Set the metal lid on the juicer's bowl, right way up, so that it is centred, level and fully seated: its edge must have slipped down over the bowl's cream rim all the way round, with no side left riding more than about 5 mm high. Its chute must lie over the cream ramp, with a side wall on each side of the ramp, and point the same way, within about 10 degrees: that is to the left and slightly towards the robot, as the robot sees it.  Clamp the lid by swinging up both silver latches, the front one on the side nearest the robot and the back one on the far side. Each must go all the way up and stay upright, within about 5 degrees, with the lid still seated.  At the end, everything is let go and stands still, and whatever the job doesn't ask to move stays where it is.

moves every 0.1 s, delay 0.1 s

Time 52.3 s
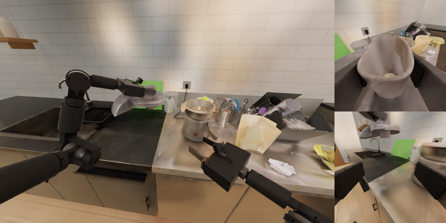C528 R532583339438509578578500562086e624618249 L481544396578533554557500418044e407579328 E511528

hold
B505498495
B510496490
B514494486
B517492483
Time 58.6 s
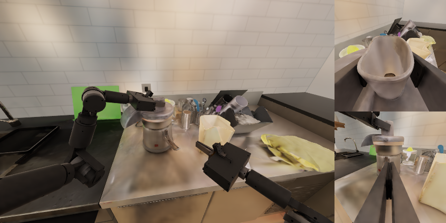C528 R532584340438509578578500562000e626617249 L493559389578534553556500417044e413592324 E511528

L500504500
L500504500
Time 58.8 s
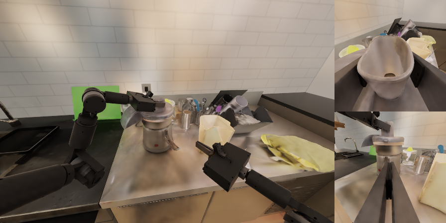C528 R532584340438509578578500562000e626617249 L493559389578534553556500417044e413593323 E511528

L500504500
L500503500
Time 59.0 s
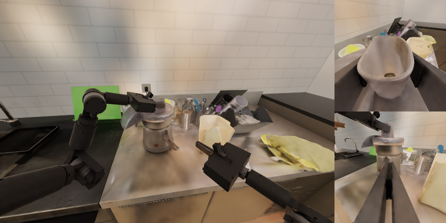C528 R532584339438509578578500562000e626617249 L493560389578534553556500417044e413593323 E511528

L500502500
L500502500
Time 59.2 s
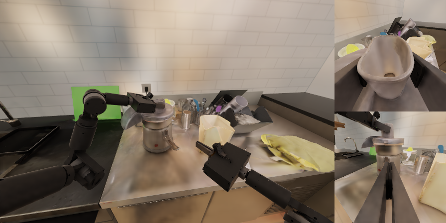C528 R532584339438509578578500562000e626617249 L493561389578534553556500417044e413594323 E511528

L500502500
L500502500
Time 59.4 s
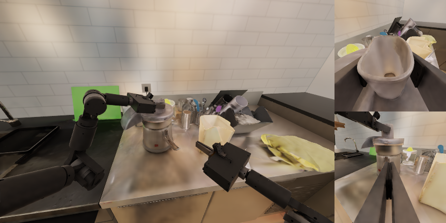C528 R532584339438509578578500562000e626617249 L493561389578534553556500417044e413594323 E511528

L500503500
L500503500
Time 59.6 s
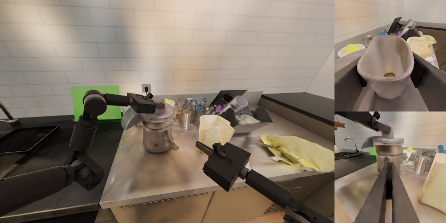C528 R532584339438509578578500562000e626617249 L493561389578534553556500417044e413594322 E511528

L500503500
L500503500
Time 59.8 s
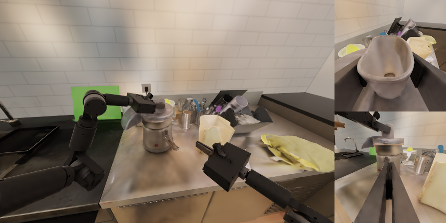C528 R532584339438509578578500562000e626617249 L493561389578533553556500417044e413595322 E511528

L500504499
L500503500
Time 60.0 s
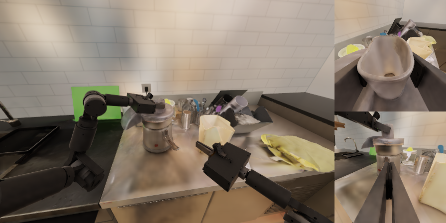C528 R532584339438509578578500562000e626617249 L493561389578533553556500417044e413595322 E511528

L500502500
hold
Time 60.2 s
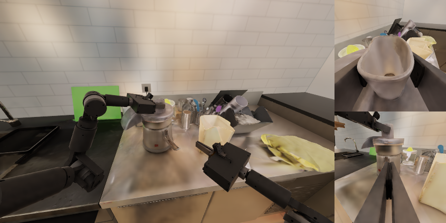C528 R532584340438509578578500562000e626617249 L493561389578532553556500417044e413595322 E511528

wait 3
L500501500499500500521
L500500500499500500521
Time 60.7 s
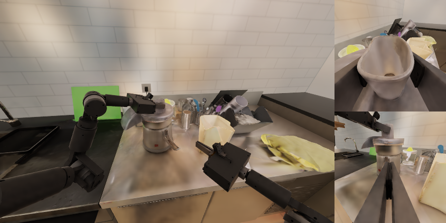C528 R532584340438509578578500562000e626617249 L493561389578532553556500417047e413595322 E511528

L500500500500500500515
hold
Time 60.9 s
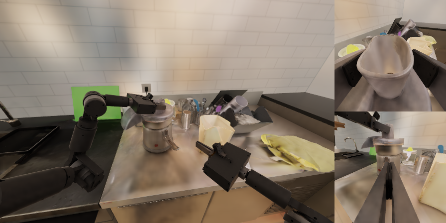C528 R532584340438509578578500562000e626617249 L493562389578533553556500417065e413595322 E511528

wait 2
L495486497
L490472494
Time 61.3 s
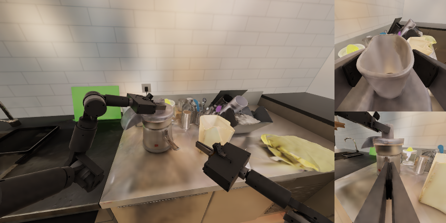C528 R532584340438509578578500562000e626617249 L493562389578534553556500417065e412594322 E511528

L487466494
L486467496
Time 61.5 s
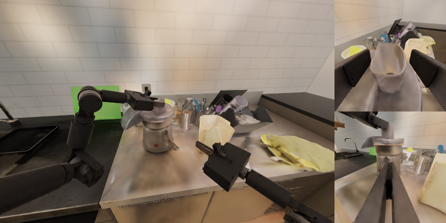C528 R532584339438509578578500562000e626617249 L490555388578533553556500417065e412590324 E511528

L478470508494497495460
L471471519488495491460
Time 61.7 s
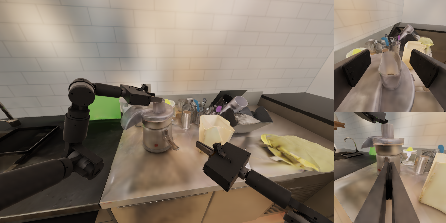C528 R532584339438509578578500562000e626617249 L487548388578533553556498417054e411585326 E511528

L482483513492497495460
L496494503498499499471
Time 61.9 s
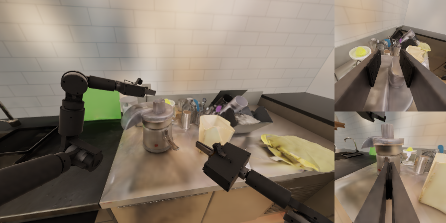C528 R532584339438509578578500562000e626617249 L481543392578533553559488420019e409581328 E511528

L500500500500500500492
hold
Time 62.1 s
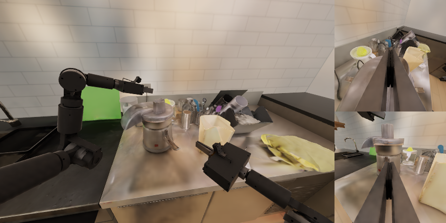C528 R532584339438509578578500562000e626617249 L481543392578533553559487421000e409580328 E511528

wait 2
L498501504497499498500e499500500
L493506516490496494500e494498501
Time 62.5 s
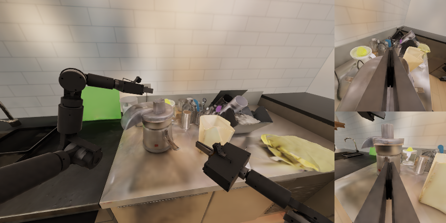C528 R532584339438509578578500562000e626617249 L481543392578533553559486421000e409580328 E511528

L485512530481493488500e488495501
L476515540473490483500e484492501
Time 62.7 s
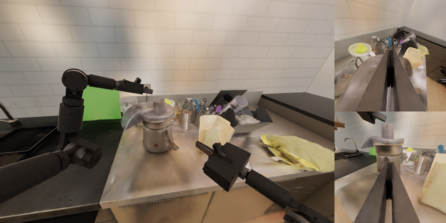C528 R532584339438509578578500562000e626617249 L479545397578534552561475425000e407579328 E511528

L468516546469488478500e481490501
L462515547468486475500e479490501
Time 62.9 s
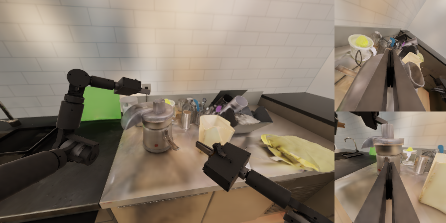C528 R532584339438509578578500562000e626617249 L473549406579534551561451438000e404578329 E511528

L458514545469486474500e480490500
L460511539473487476500e483490500
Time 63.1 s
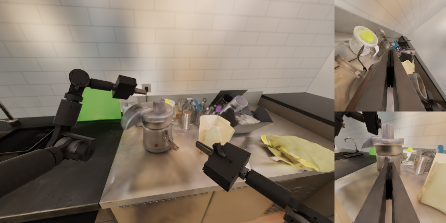C528 R532584339438509578578500562000e626617249 L465552416580532551555427459000e399576329 E511528

L466508529479489480500e486493499
L478504517488493487500e491496499
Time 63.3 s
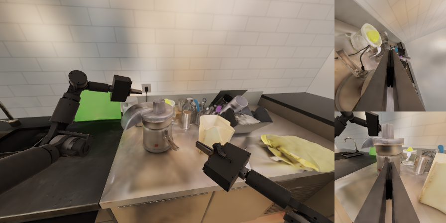C528 R532584339438509578578500562000e626617249 L457555423580528553544413479000e396574329 E511528

L492501506496497495500e497499500
hold
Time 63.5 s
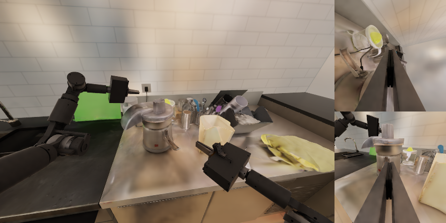C528 R532584339438509578578500562000e626617249 L454556426580526554538409488000e395573328 E511528

hold
hold
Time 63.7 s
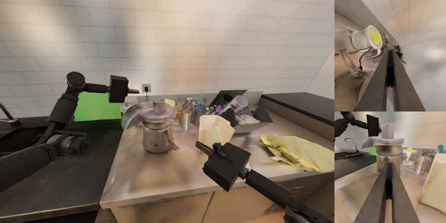C528 R532584339438509578578500562000e626617249 L454555426580526554538408488000e394573328 E511528

hold
L498514506498500498500e502503500
L493553517493498494500e509517497
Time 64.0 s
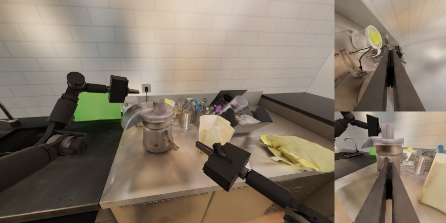C528 R532584339438509578578500562000e626617249 L453556427580525555537408488000e395574328 E511528

L493599521487495490500e517534492
L499630512484495489500e522542488
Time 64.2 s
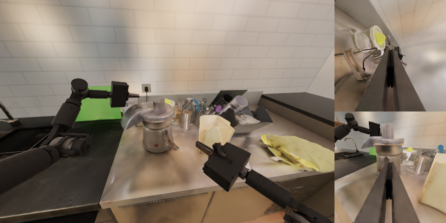C528 R532584339438509578578500562000e626617249 L452570431580524555532405494000e397578327 E511528

L507629498484496491500e520537486
L510589491488497494500e514525489
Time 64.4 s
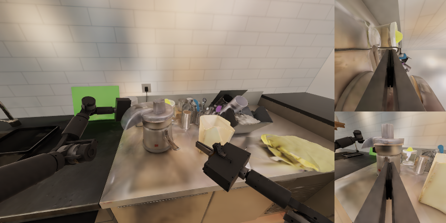C528 R532584339438509578578500562000e626617249 L452598433580525555525403507000e401586325 E511528

L505535494495499497500e506511495
L501505499
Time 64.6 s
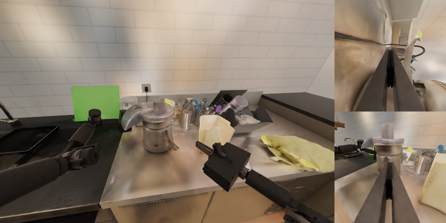C528 R532584340438509578578500562000e626617249 L454614431580526554522404515000e404591323 E511528

hold
hold
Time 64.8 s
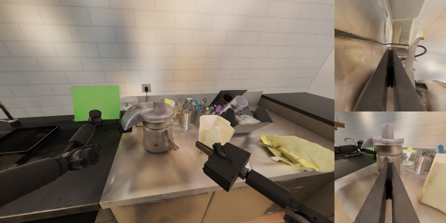C528 R532584340438509578578500562000e626617249 L454614431580526554521403515000e404591323 E511528

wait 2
R497508503499500500500e496503499
R487531511497502499500e483511495
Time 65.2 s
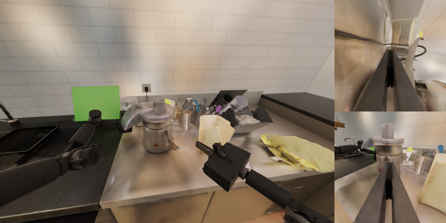C528 R532584340438509578578500562000e625618249 L454614431580526554521403515000e404591323 E511528

R473555514494503497500e467519491
R463566509493502495500e459522488
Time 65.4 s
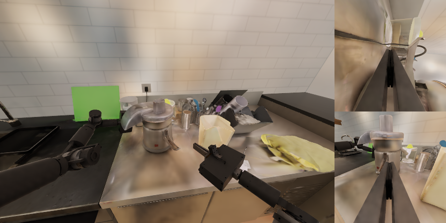C528 R529593343440512579580500560000e621620248 L454614431580526554521403515000e404591323 E511528

R462561502495501495500e461518486
R473540498497500497500e474512489
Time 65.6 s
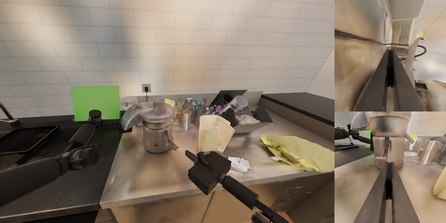C528 R522607345442518579581500559000e613624245 L454614431580526554521403515000e404591323 E511528

R488515498e489504495
R497502499
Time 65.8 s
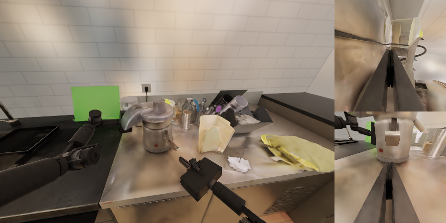C528 R517614344442522578580500560000e608627243 L454614431580526554521403515000e404591323 E511528

hold
hold
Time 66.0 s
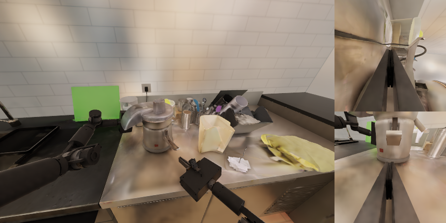C528 R516614344442521579580500560000e608627243 L454614431580526554521403515000e404591323 E511528

hold
R497500505 L504500503
R494499510 L509500506
R493499512 L511499507
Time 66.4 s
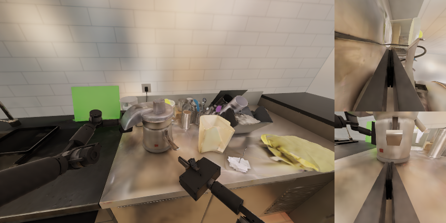C528 R515614345442521579580499560000e607627244 L455614432580525554521403515000e404589324 E511528

R492499512 L511498507
R492499512 L510498507e499485506
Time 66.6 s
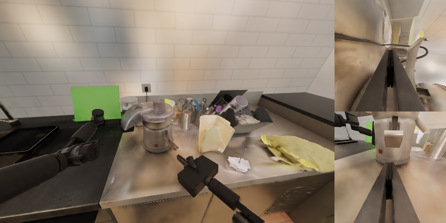C528 R514614348442521579580499560000e606626246 L458614433580525554521403515000e404586325 E511528

R492499512 L510498507501499501500e497482506
R492500512 L510500507
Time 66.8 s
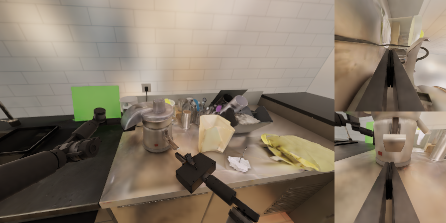C528 R512613350442521579580499560000e604625249 L459613435580526555521403514000e404581327 E511528

R492499512 L512497507e493502505
R496500507 L506499504e490511503
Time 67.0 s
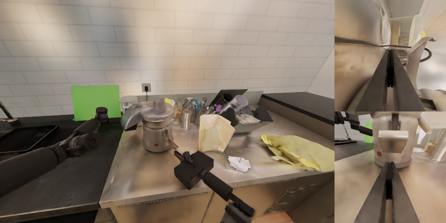C528 R510612353442521579580499560000e603624252 L462611436579526555522403514000e405578327 E511528

R499498503 L502500502e491505502
R499493501 L499494503
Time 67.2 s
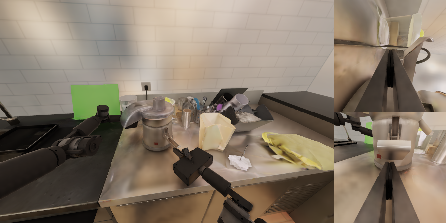C528 R510609354442520578580499560000e602622254 L463609437580526555522403514000e404578328 E511528

R500484499 L498483504
R501475498 L498474504
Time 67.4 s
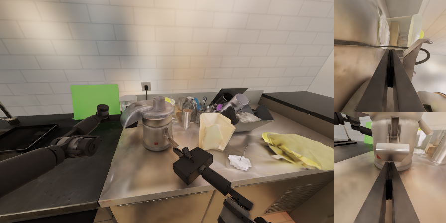C528 R510608354442522578580500560000e602622255 L463607437579526555522403514000e403576328 E511528

R500470501 L500470500e494518497
R498469503 L502469497e494530495
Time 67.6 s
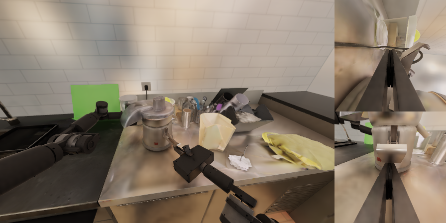C528 R510603354442522578580500559000e602620258 L462601438579526555522403514000e402575329 E511528

R495470507 L506477490
R493470511 L507476488
